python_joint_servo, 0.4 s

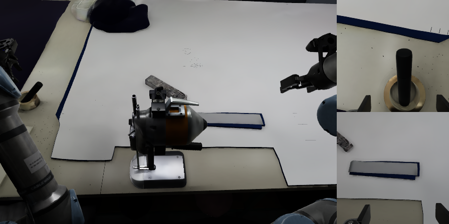R joints -72 -54 -112 -77 83 15, 379 -451 419, 47 2 -88, 2 -100 -1, 88. L joints -56 -131 -57 -88 77 114, 723 646 167, 4 -25 -97, -98 -18 0, 87. Camera -120 -1 896, 65 -6 -76, -4 -100 5
right.servo_j([-1.253, -0.951, -1.952, -1.343, 1.442, 0.263])
right.gripper.move(0.088)
left.servo_j([-0.984, -2.280, -1.000, -1.535, 1.339, 1.987])
left.gripper.move(0.087)

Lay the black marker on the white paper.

left.servo_j([-0.995, -2.271, -1.084, -1.452, 1.341, 1.945])
